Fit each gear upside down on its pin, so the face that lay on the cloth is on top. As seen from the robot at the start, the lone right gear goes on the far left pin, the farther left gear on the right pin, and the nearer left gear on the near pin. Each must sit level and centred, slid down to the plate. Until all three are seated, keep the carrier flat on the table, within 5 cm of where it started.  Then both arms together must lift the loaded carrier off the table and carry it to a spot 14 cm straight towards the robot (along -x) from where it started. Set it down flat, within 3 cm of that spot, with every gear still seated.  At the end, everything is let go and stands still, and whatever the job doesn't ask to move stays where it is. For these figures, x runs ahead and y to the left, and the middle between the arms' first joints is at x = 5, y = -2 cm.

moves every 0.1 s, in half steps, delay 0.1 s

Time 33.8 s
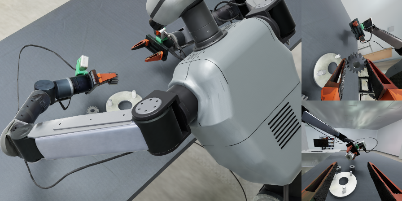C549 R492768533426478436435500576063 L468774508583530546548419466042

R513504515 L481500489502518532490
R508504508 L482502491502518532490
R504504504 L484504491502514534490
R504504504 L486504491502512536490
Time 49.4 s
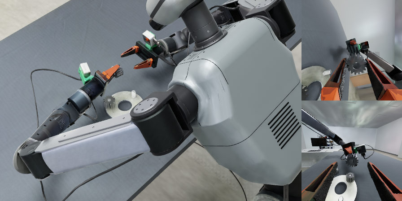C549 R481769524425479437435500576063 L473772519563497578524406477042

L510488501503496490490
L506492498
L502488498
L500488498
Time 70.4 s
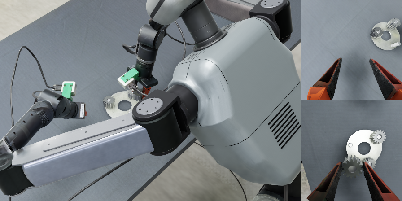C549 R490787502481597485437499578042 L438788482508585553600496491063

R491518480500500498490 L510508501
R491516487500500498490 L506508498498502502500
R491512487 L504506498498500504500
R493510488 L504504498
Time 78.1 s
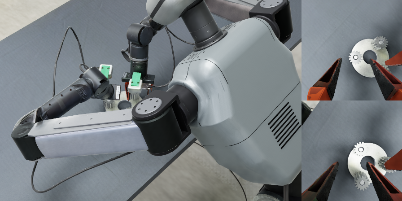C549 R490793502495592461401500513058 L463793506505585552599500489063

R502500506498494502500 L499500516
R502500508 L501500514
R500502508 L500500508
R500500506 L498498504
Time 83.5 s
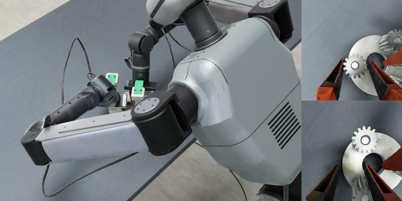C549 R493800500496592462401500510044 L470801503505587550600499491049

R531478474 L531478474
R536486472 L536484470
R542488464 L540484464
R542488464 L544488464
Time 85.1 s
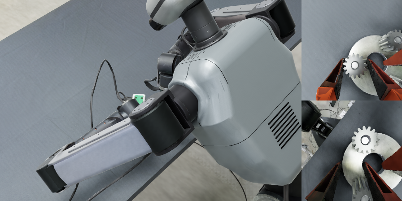C549 R515805480497592461401501510044 L491806483505587550600499491049

R498500506 L498498504
R498504506 L500502504
R496504508 L500504504
R498504506 L498502506
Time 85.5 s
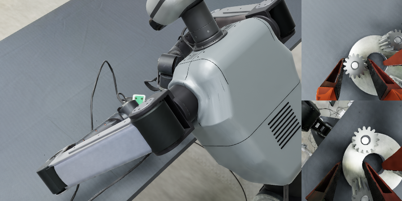C549 R514805481496592462401500510044 L490806483505586551600500490049

R498504504 L498502504
R500504504 L496504504
R500504504 L496504504
R500502504 L496504504
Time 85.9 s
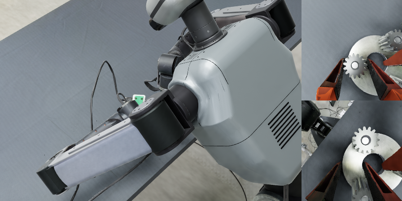C549 R514805481496592462400500510044 L490806483505586551599500490049

R500502504 L496504504
R500504504 L496504504
R500504504 L496504504
R500502504 L496504504
R500502504 L496504504
R500502504 L496504504
R500504504 L496504504
R500504504 L496504504
R500502504 L496502504
R500502504 L496504504
R500504504500500500514 L496504504502498502517
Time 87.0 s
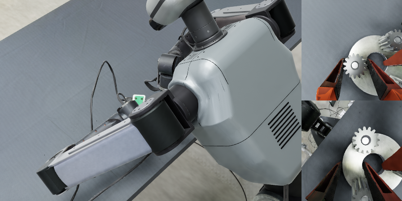C549 R514805481496592461400500510044 L490806483505586551599500490049

R500504504500500500514 L496504504502498502517
R500502504500502500512 L496502502500498500513
R497500512 L504500496
R497500512 L502500496
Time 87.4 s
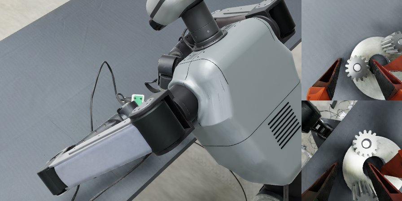C549 R514806479496591459400500510057 L490806484504585552600501491064

R500500508
R500500506
R500474504 L502474498
R500448502 L500448498
R508434502 L490430501
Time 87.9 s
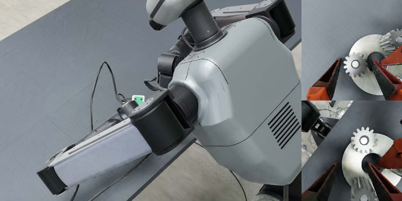C549 R514802481495592461401500511057 L491804482505587549600498492064

R518438507 L480426501506502504500
R523444521 L473434483504502504500
R526450539 L468444466
R518470533 L469464472
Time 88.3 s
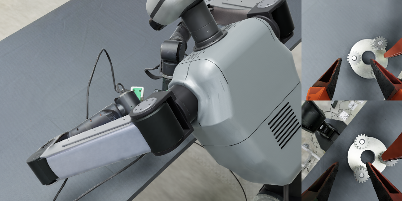C549 R517790485496592461400499509057 L489791479507586550599498490064

R511486519 L477480483
R508492508 L487488489
R508492508 L491488489
R506492508 L493490490
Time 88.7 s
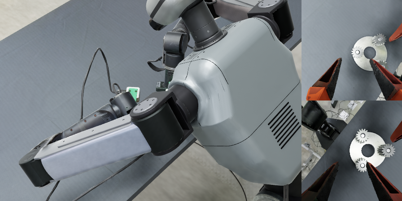C549 R518789488496592462401499510057 L486789476506586551600499490064

R506494502 L492492494
R504496498 L494494500
R504496496 L496494502
R504496496 L496494502
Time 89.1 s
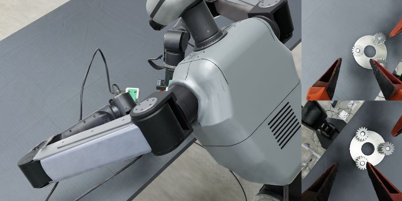C549 R518788489495592462401499511057 L486789475505586550600499490064

R504496496 L496494502
L496496502
hold
hold
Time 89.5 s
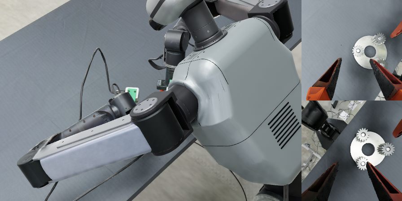C549 R519788489496592461401500510057 L486788475505586551600500490064

hold
hold
hold
hold
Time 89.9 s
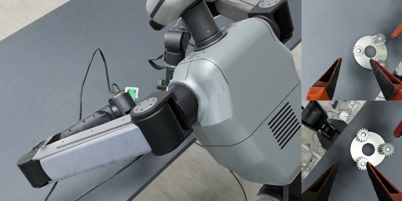C549 R519788489496592461401500510057 L485788475505586551600500491064

hold
hold
hold
hold
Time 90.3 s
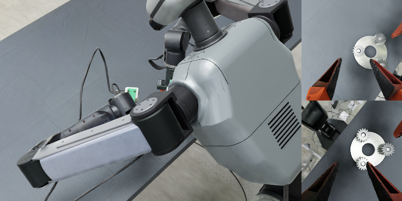C549 R519788489496592461401500510057 L485788475505586551600500491064

hold
hold
hold
hold
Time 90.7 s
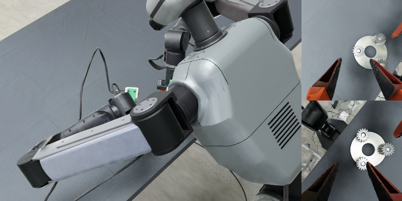C549 R519788489496592461401500510057 L485788475505586551600500491064

done
